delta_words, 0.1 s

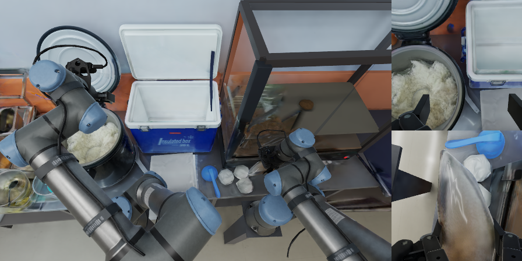R 336 928 385, -19 98 4, -27 -9 96, 54. L -362 615 521, -5 87 49, 100 4 3, 88. Camera 1234, 1 84 54, 100 -2 0

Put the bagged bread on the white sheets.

R left 53 up 34 cw 1
